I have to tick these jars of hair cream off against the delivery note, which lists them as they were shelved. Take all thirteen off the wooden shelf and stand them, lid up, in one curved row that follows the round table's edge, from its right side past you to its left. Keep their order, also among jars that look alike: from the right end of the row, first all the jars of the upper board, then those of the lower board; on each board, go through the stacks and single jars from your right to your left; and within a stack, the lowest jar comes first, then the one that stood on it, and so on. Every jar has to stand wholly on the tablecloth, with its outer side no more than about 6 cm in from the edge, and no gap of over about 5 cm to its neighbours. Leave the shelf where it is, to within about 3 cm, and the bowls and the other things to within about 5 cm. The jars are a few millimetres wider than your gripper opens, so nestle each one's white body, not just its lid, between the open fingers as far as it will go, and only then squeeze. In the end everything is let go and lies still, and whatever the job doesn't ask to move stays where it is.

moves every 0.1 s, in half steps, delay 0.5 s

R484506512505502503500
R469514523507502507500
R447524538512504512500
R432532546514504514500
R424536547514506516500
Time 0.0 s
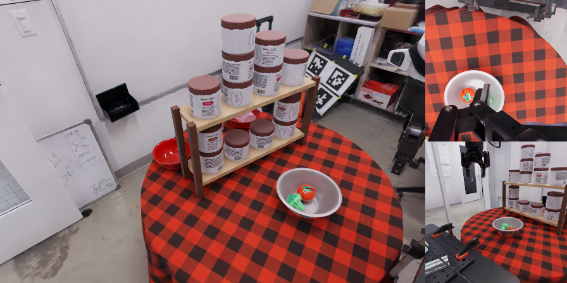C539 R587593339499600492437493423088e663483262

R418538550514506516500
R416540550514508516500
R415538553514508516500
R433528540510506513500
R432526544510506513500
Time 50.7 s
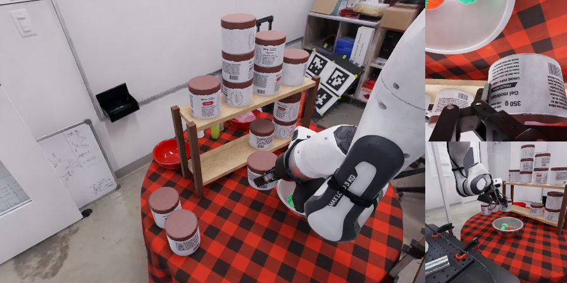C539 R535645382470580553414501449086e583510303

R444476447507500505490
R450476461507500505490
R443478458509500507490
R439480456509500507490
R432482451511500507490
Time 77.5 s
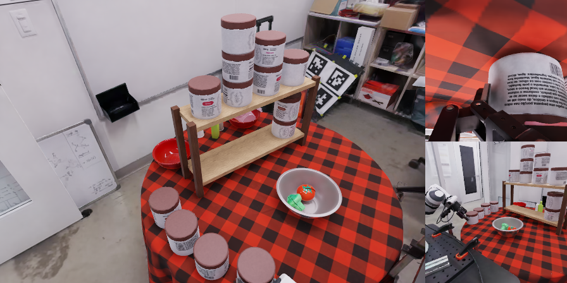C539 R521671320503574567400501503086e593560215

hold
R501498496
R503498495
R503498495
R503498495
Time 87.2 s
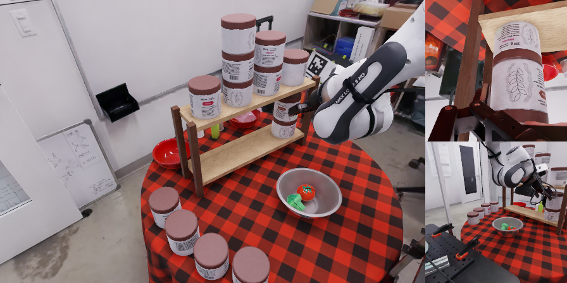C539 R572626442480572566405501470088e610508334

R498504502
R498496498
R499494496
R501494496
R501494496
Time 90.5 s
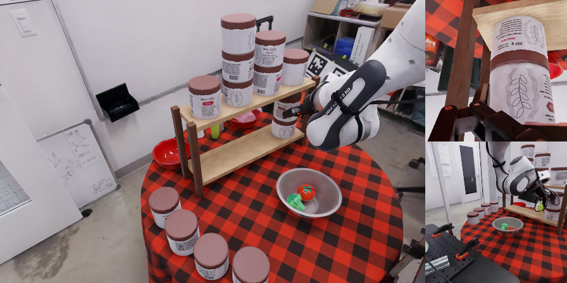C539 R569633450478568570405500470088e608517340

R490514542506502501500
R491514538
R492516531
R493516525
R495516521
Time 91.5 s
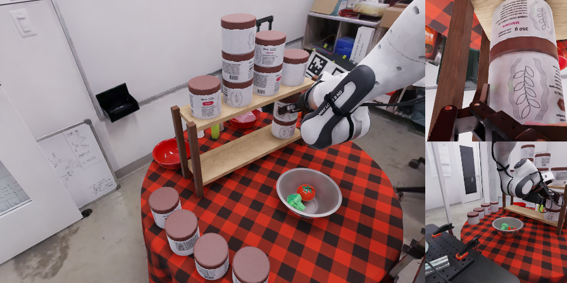C539 R567633457477566572405500469088e607522343

hold
hold
R502496498
R502496498
R502496498
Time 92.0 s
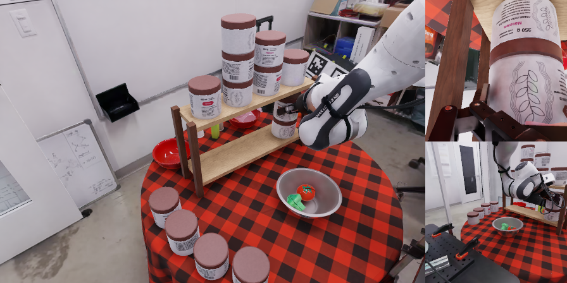C539 R567635459477565573405501470088e606524344

R502496498
R502496498
R502496498
R502496498
R502496498
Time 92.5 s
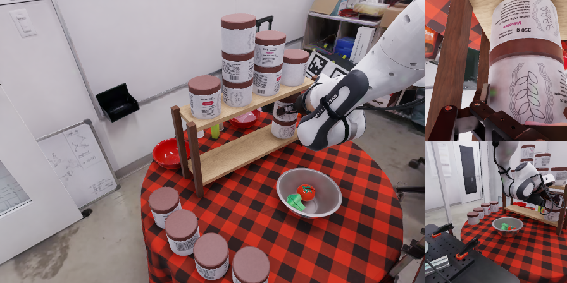C539 R567635459478565573405500470088e606525344

R502496498
R502496498
R502496498
R502496498
R502496498
R502496498
R502496498
R502496498500498500460
R500496500500498500460
R500496500500498500460
hold
R500488500
R502480498
R508474485
R512468472
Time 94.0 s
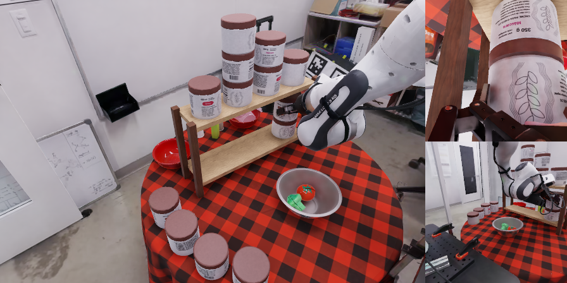C539 R567635459478565573404500470088e606524344

R521466449498498500490
R528464429496498501490
R529466421494498499490
R530464413485498496490
R531460409477498495490
R522462426477496495490
R524458426473488492490
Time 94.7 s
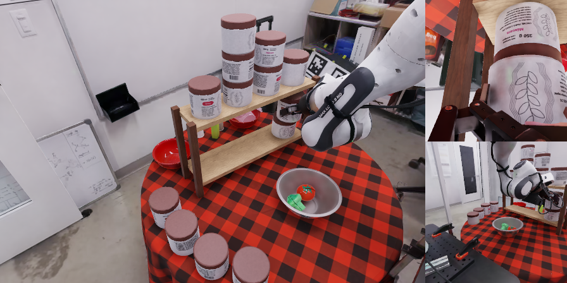C539 R570634454479566572404501471088e607520342

R526456424468482490490
R530458427468470488490
R535458430470464488490
R532460429476456489490
R530464427482452488490
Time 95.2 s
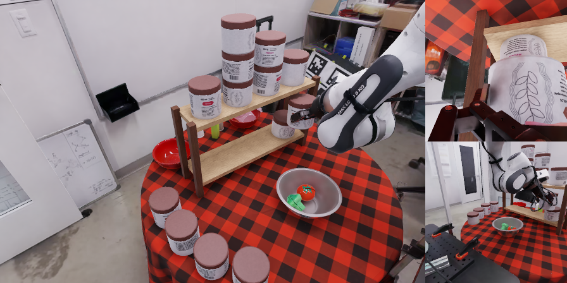C539 R576632439480575563405501470088e614508336

R515474419491452493490
R500484413497454496490
R491490421500460498490
R484492419502462500490
R483490422504462501490
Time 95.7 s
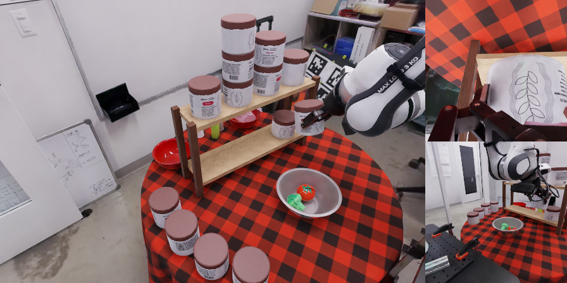C539 R580628424474587542414499449088e630497331

R484486432507466503490
R486486431507466505490
R484486432507464507490
R481486440507468507490
R477486439507466509490
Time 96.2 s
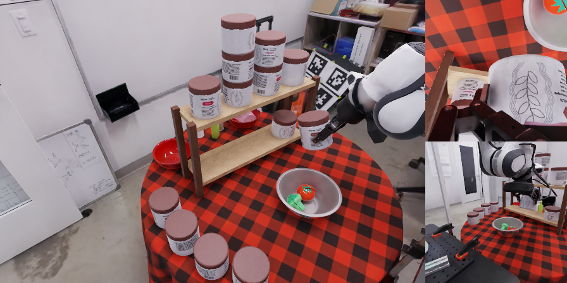C539 R579630406466589531432499427088e645494328

R473488437508466511490
R470488444508468511490
R466488442506466513490
R464488443506466515490
R462488445506468517490
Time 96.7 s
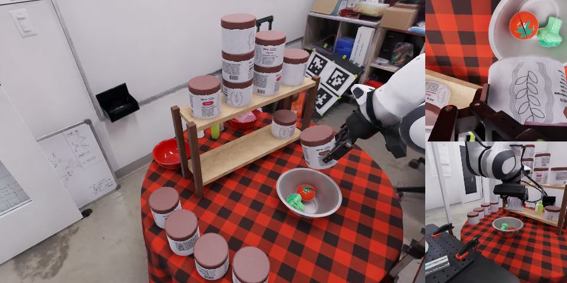C539 R578631387459589521453499412088e654493326

R460490443505468520490
R457490439505468521490
R453488440505468521490
R449488439505470523490
R447488439504470526490
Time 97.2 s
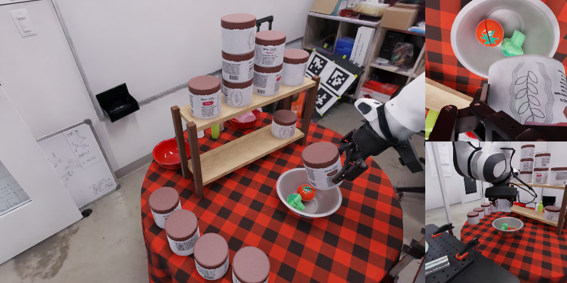C539 R575633372455588512473499404088e659494326

R445490437504470528490
R454488464503480524490
R450492463502482526490
R443494458502480528490
R438498444500478530490
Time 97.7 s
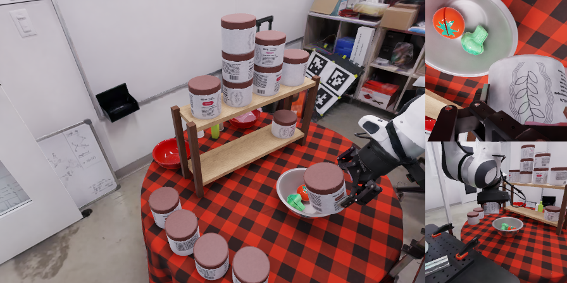C539 R571635355449586501495499400088e664497329

R443496456500482526490
R439502454498484529490
R435506453496484531490
R431512443497482533490
R438508458496488529490
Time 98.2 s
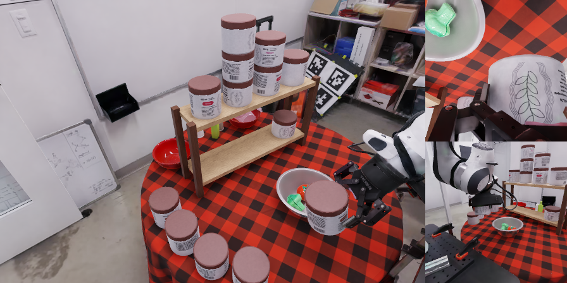C539 R566637340441580491514499401088e666503335

R439526466496490527490
R438544475495492525490
R438556478495492525490
R438574487495494521490e467640577
R441586494497498519490
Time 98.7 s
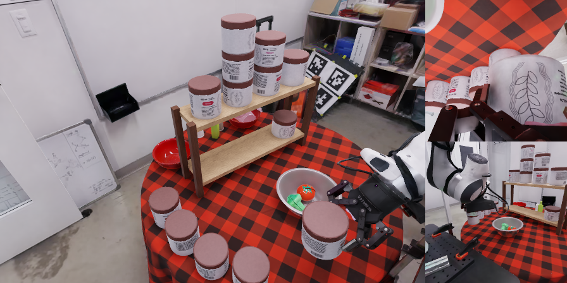C539 R560640328435574482525499403088e663512343

R446586504496502517490
R451586509498504512490e479634549
R455578510497506510490
R459568512499506510490
R463554511499506510490
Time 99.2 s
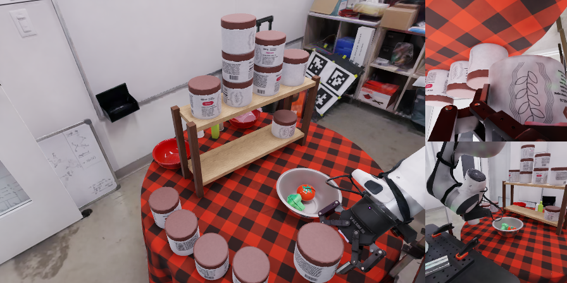C539 R555650322431569476533499405088e657526353

R467546511499506508490
R469538510499506508490e504572512
R471532510499506506490e507564509
R473524508499506506490
R471518506499506508490
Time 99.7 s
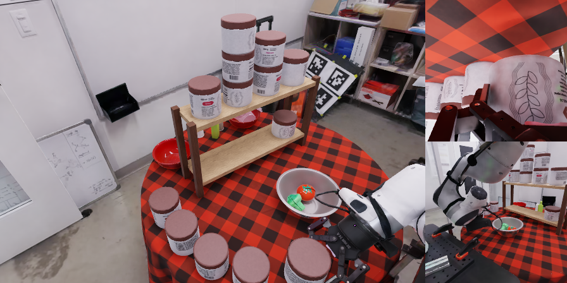C539 R552664322430567475533499406088e654542360

R471516508497506508490
R471516510497506508490
R473516510499506506490
R477512509499506506490
R479508507499506506490e514536500
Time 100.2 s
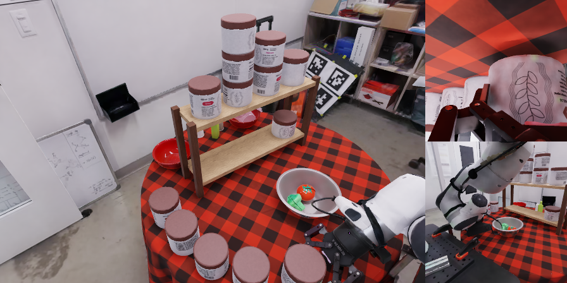C539 R551670322430567475533499406088e653549361

R481504507499506506490e514532500
R479500507497506507490
R477496507497506507490
R477494507497506507490
R481496507497504507490
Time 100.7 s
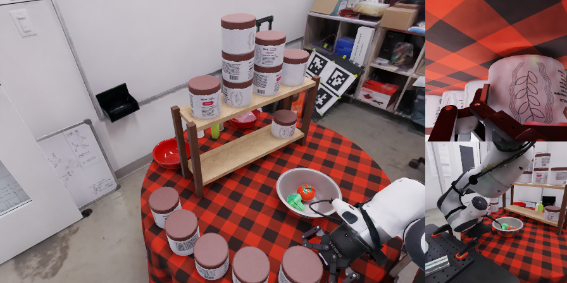C539 R550672322429566475533500406088e654553361

R486498504
R492500503
hold
hold
R501500496
